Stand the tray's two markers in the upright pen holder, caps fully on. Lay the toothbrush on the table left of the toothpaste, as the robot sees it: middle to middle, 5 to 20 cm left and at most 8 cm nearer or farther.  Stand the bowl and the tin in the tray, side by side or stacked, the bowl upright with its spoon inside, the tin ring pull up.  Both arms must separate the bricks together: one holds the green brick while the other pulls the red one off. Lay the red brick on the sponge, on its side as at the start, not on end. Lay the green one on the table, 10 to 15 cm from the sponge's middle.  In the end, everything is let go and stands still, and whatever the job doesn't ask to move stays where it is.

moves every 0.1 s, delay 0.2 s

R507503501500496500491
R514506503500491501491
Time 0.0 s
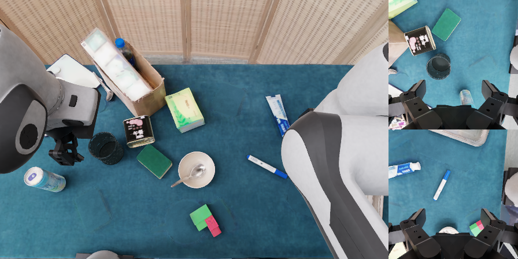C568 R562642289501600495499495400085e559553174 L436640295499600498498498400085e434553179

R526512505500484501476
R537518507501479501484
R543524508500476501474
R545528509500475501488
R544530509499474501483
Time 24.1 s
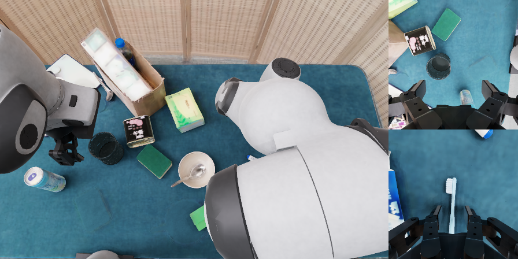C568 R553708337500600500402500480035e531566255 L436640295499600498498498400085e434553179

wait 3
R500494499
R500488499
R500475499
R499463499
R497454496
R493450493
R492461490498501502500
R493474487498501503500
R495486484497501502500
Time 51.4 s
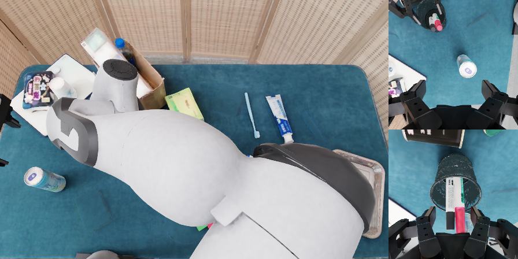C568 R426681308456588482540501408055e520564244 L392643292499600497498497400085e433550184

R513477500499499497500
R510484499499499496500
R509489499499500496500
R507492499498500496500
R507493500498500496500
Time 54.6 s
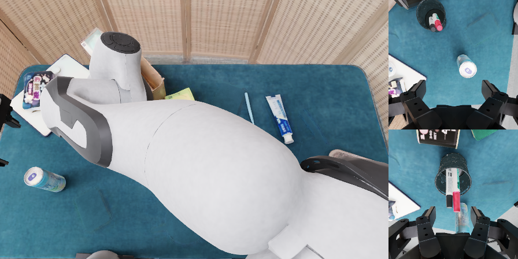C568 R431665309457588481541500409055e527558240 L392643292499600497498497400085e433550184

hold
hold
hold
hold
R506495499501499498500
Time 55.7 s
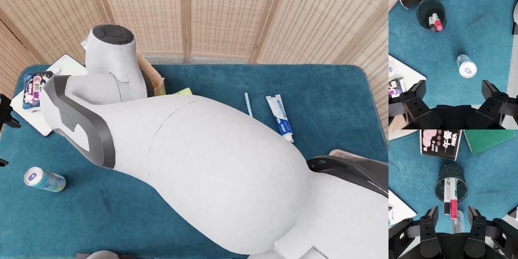C568 R437663310467593481546498411047e529557239 L392643292499600497498497400085e433550184

R550477486502491487500
R553485484501490487500
R548492485501491488500
R549500485500491488500
R550506484499490488500
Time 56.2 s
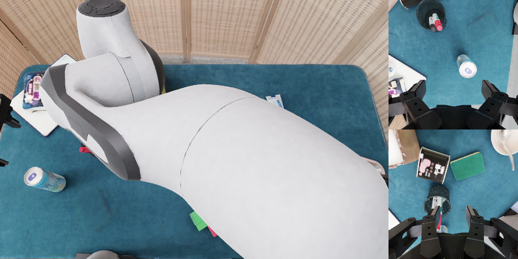C568 R454654310487597482556492418041e535553235 L392643292499600497498497400085e433550184

R548509484499490489500
R544518484498490491500
R540525485498490492500
R538531485497490493500
R534536486497491493500
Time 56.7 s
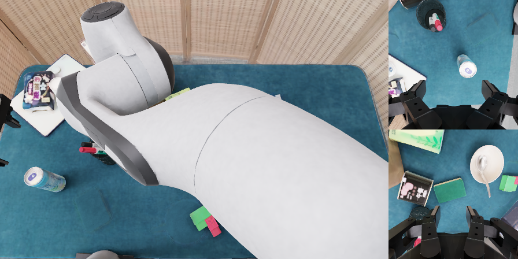C568 R469658309506598481562481423041e536552234 L392643292499600497498497400085e433550184

R530541488497492494500
R526545491497492495500
R523548493497492496500
R521546495498493496500
R519542495498493497500
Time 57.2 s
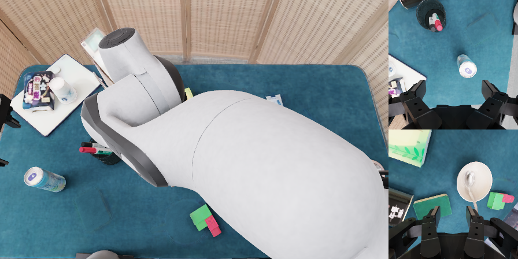C568 R481670306518596478565471430041e535554236 L392643292499600497498497400085e433550184

R515533496499494498500
R511527495499495500500
R508521495500496501500
R507518495500496502500
R506516495501497502500
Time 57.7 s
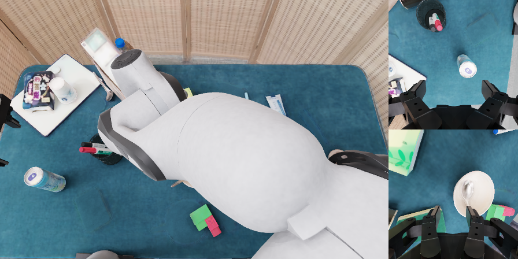C568 R487683305526593475566464434041e531557241 L392643292499600497498497400085e433550184

R506514495501497502500
R506514495501497502500
R505511495501497502500
R504511495501497502500
R504512495501497503500
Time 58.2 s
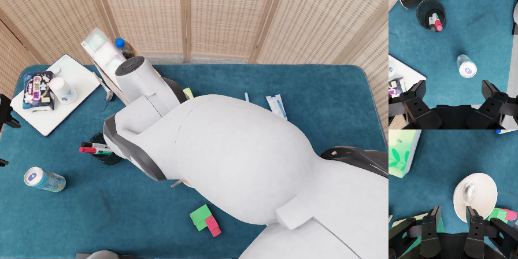C568 R489688305527593475566464435041e530558242 L392643292499600497498497400085e433550184

R504511495501497503500
R503509495501497503500
R503507496500498502500
R502505496500498502500
R502504497501498502500
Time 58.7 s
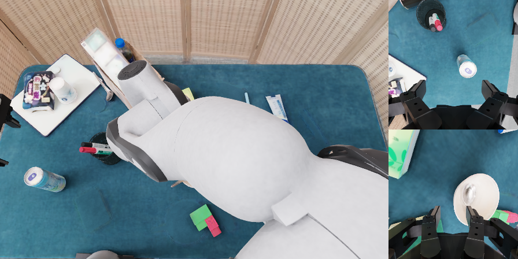C568 R490690304527593476567464435041e530558243 L392643292499600497498497400085e433550184

R502504497501498502500
R502502497
R501500497
R500497498
R500496499
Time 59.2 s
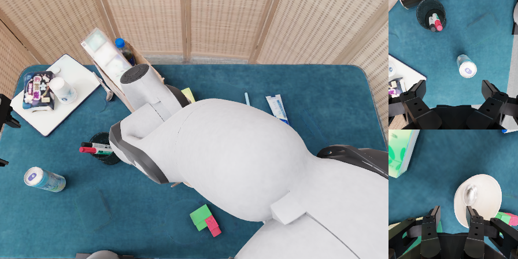C568 R490692304526594477568465436041e530558243 L392643292499600497498497400085e433550184

R500495499
R500496499
R500496499
R500497498
R500499498
R500500498
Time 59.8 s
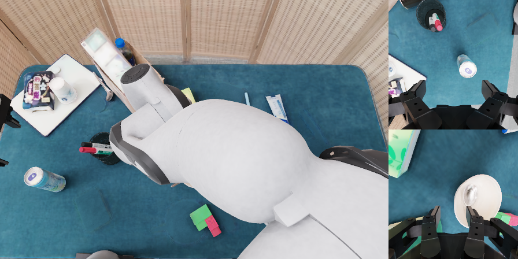C568 R490691304525594477569466436041e530558242 L392643292499600497498497400085e433550184

hold
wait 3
R501505498
R502510497
R505518495
R506525494
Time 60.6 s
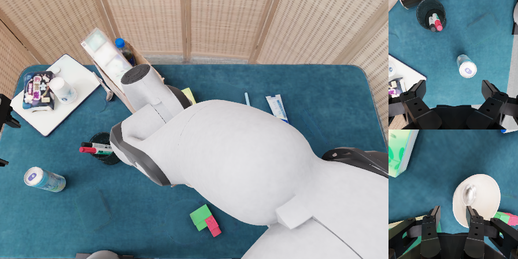C568 R491691303526594477569466436041e530558242 L392643292499600497498497400085e433550184

R506527495
R504527496
R502523499
R500519502
R498514504
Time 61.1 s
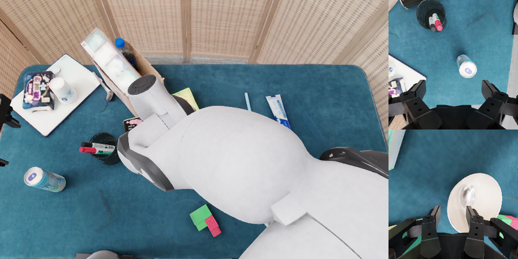C568 R493697300525594477569466436041e530558242 L392643292499600497498497400085e433550184

R498511505
R497510505
R497509505
R497509505
R497509505
R498509504499500500460
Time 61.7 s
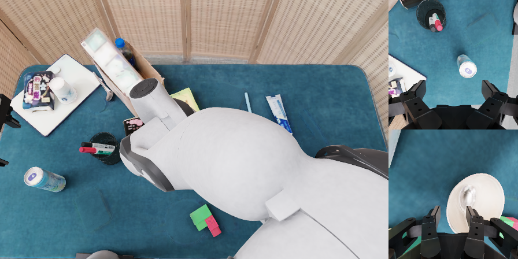C568 R494699299526594477569466436041e529559243 L392643292499600497498497400085e433550184

R498507504499500500460
R497504504499500500460
R497501505500500501476
R497499503500500501492
R499498502500501501494
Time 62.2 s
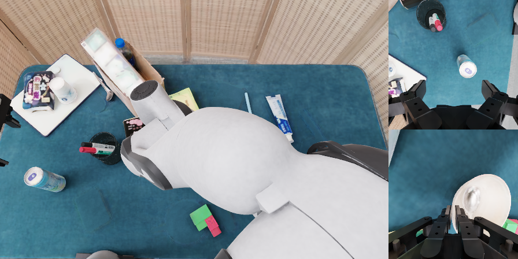C568 R494701300526594477569465436007e528560244 L392643292499600497498497400085e433550184

R499498500499501501494
R500498499499501500494
R499498498
R499499497
R499499497
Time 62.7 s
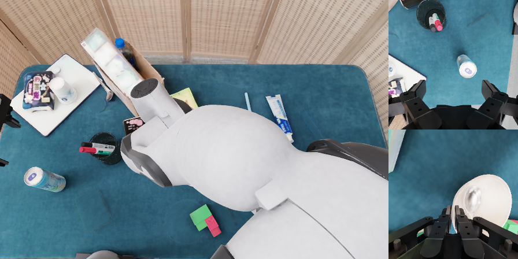C568 R493701301525594477569466436006e528560245 L392643292499600497498497400085e433550184

R500499497
R501494498
R501489498
R501478499
R501469499
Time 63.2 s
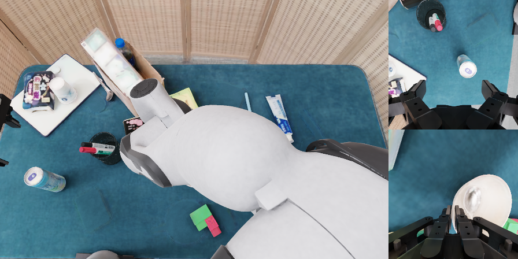C568 R493701301525594477569466436006e528560245 L392643292499600497498497400085e433550184

R501461499
R502457498
R504465497
R505476496
R506486495
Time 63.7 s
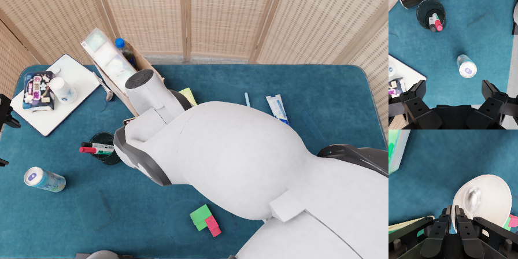C568 R492693302526593475568465436006e530558243 L392643292499600497498497400085e433550184

R506493495
R506495495
R506495495
R506495496
R505495497
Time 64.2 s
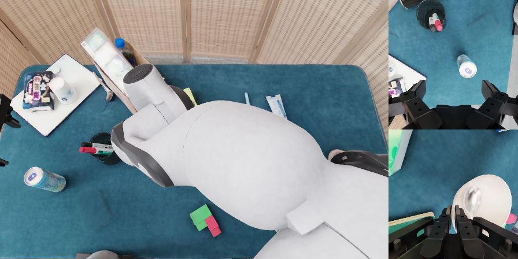C568 R492690301525594475568465436006e532556241 L392643292499600497498497400085e433550184

R504496498
R502498500
hold
R500501502
R500502502
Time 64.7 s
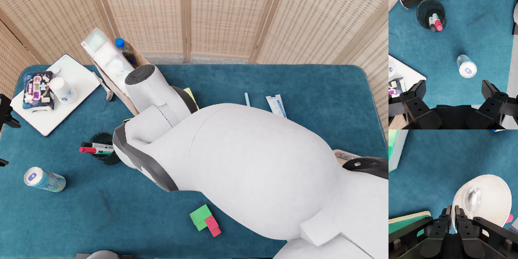C568 R493688300525594476569465436006e534555239 L392643292499600497498497400085e433550184

R499502502
R499502502
R499502501
R499502501
R499502501
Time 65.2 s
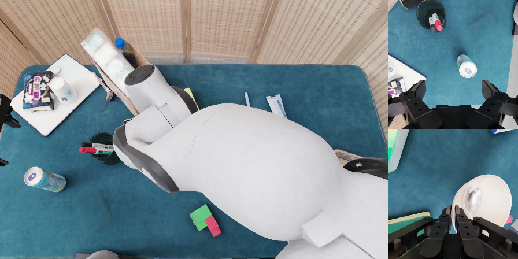C568 R493688300525594476569465436006e534555239 L392643292499600497498497400085e433550184

R499502501
R499502501
R499502501
R499502502
R499502502
R499502502
R499502502
R507502502500502500495
R515501502500504501495
R529500502500507501495
R541500501501510501495
R540498499501510501495
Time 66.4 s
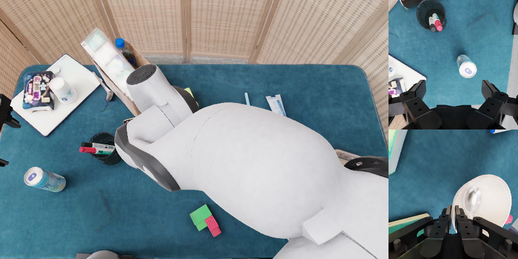C568 R495689301525594475567465435006e534555240 L392643292499600497498497400085e433550184

R543494496501510501495
R544490493501511502495
R546489493502512502495
R534489493502509502495
R535489492502509502495
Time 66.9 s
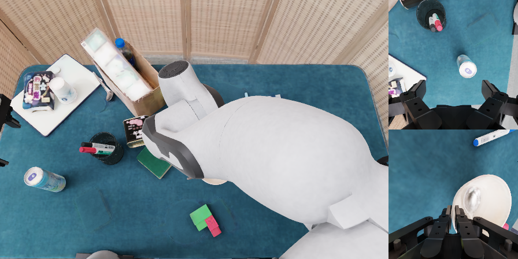C568 R510691303523593472557463427006e538554240 L392643292499600497498497400085e433550184

R537490492502510502495
R543491493502511502495
R534491494502508502495
R537491494502509502495
R538491493502509502495
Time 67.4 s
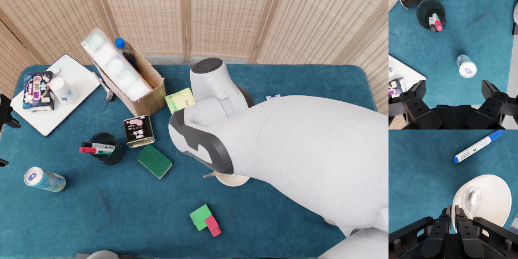C568 R525690303520593469547464420006e544552238 L392643292499600497498497400085e433550184

R543491493501511502495
R533492493501508502495
R534492494502509503495
R536492494502509503495
R541492494502510503495
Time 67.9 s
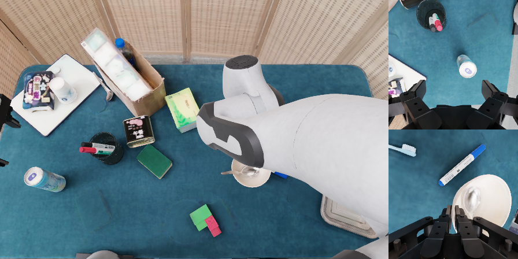C568 R541689303516593467535463414006e550550237 L392643292499600497498497400085e433550184

R532492494502507502495
R534491494502508503495
R535491494502508503495
R540492494502509503495
R531492494502507503495
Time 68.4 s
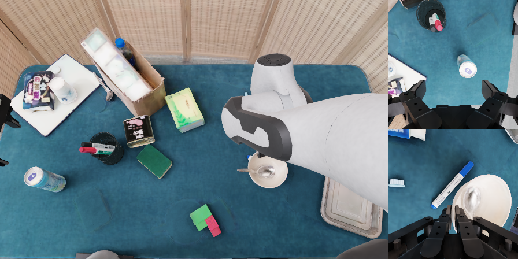C568 R553689303512593466525464410006e554550236 L392643292499600497498497400085e433550184

R533493494502507503495
R534493494502508503495
R539493495502509503495
R530493495502506503495
R533493496502506503495
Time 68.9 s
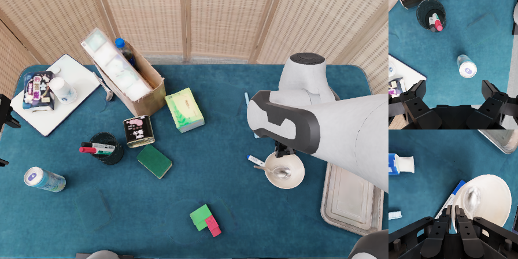C568 R568688303508593464513464408006e557550236 L392643292499600497498497400085e433550184

R535493498502507503495
R540492499502509503495
R531493501502507503495
R534493502502507503495
R535494503501508503495
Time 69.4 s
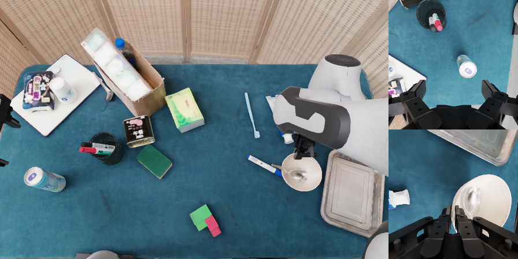C568 R582688302503593465501464407006e561550236 L392643292499600497498497400085e433550184

R540495504501509503495
R531497504500507503495
R533499504500508503495
R534500504499509503495
R539500504499511504495
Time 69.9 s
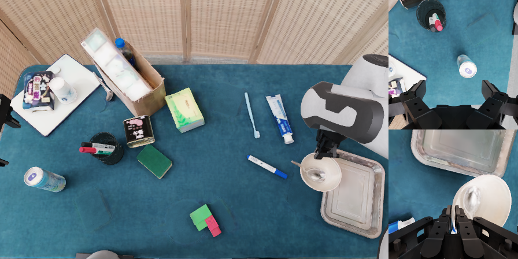C568 R597686302500594467491467406006e564550237 L392643292499600497498497400085e433550184

R529500504499508504495
R532499504499508504495
R534498505499509504495
R539498505499511505495
R530498505499508505495
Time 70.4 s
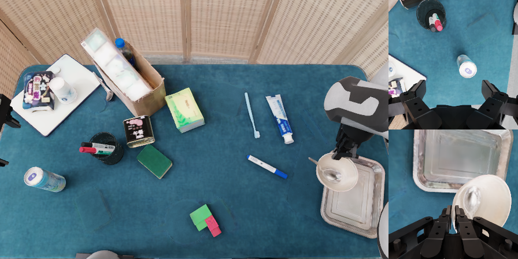C568 R611686302496594467478467408006e567552242 L392643292499600497498497400085e433550184

R533498505499509504495
R534499506500509504495
R539498507500511504495
R530498506500508504495
R533501506500508504495
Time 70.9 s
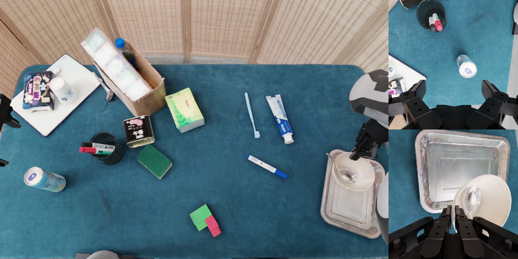C568 R624686302492594467467467411006e570555247 L392643292499600497498497400085e433550184

R534505507500509504495
R535506507501509504495
R528520507501507504495
R518532507501504504495
R507529507500501504495
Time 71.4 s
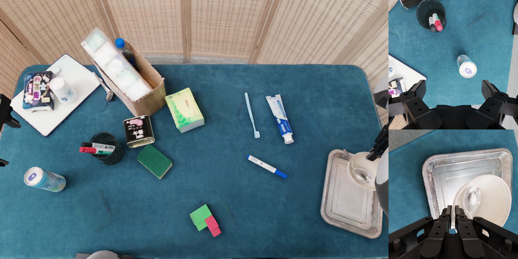C568 R639688302488594469456467417006e574560254 L392643292499600497498497400085e433550184

R501528510501500503495
R499525512502499503495
R500518513503499503495
R501512511504499503495
R502506510504500502495
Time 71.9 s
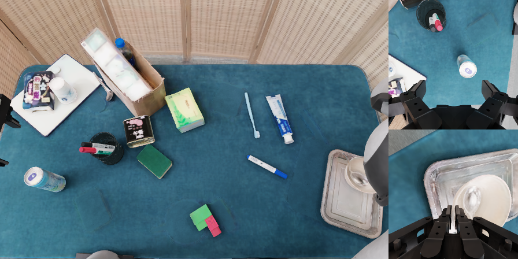C568 R640698301486593466455464418006e577566261 L392643292499600497498497400085e433550184

R502501510504500502495
R502499510504500502495
R501498510504500502495
R501499510504500503495
R501499509504500503495
R501499507503499502530
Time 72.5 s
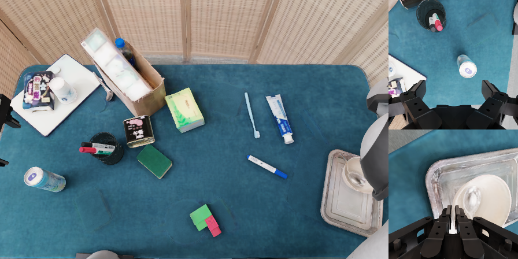C568 R641701302486593467455464418006e577567262 L392643292499600497498497400085e433550184

R501500504502499501530
R500500502501500501529
R500501500500500500517
hold
hold
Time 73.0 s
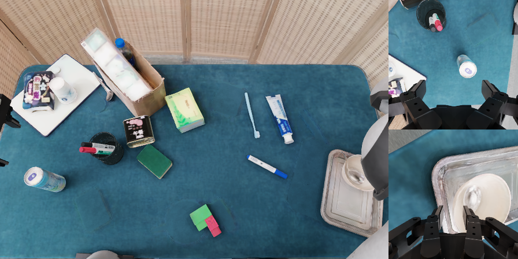C568 R641700304484594470456466417033e578568263 L392643292499600497498497400085e433550184

hold
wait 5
R500494502
R501489504
R502477507
R503467508
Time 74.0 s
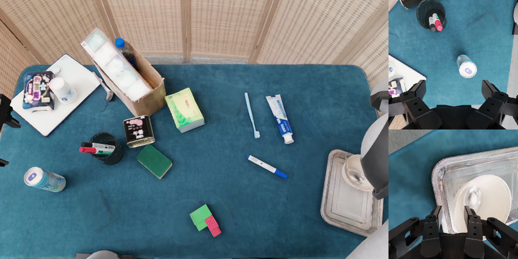C568 R641700304484594470456466417035e578568263 L392643292499600497498497400085e433550184

R501454508
R500445506
R498444501
R496446497
R495461494
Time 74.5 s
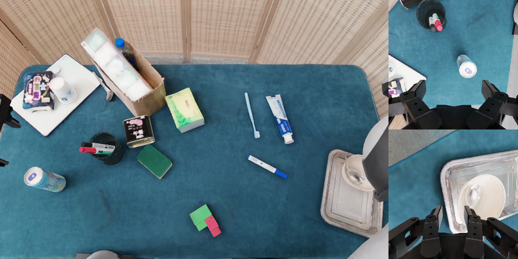C568 R644690309484594471457467416035e577566261 L392643292499600497498497400085e433550184

R494475492
R494487491497501499500
R494493491497501499500
R494494491497501499500
R494494491497501499500
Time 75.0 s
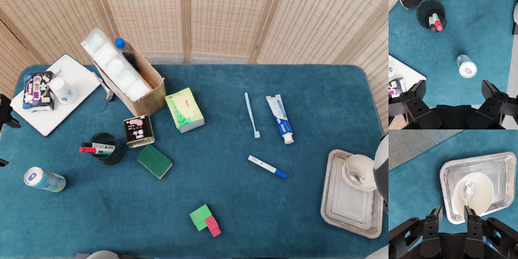C568 R644680310483595472457468416035e576562257 L392643292499600497498497400085e433550184

R494494492
R494495495
R495496496
R496497497
R498498498
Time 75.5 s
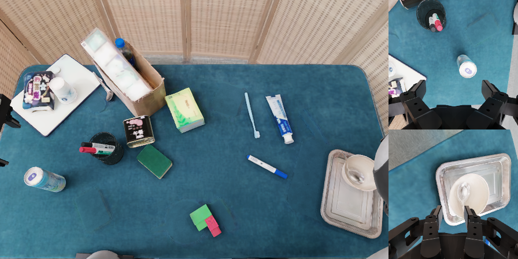C568 R644679308485594469456465417035e576562256 L392643292499600497498497400085e433550184

hold
hold
R501502501
R501502501
R502502501
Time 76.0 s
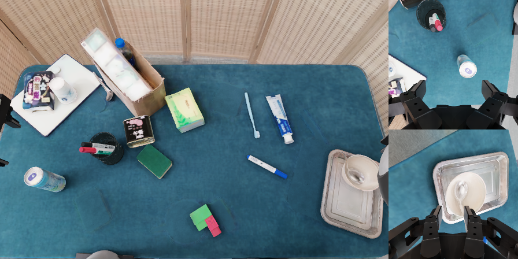C568 R643678307484594470456466417035e576561254 L392643292499600497498497400085e433550184

R502502501
R503502501
R503502501
R503502501
R503502501
R503502501
R503502501
R502502501
R502502501
R501502501
hold
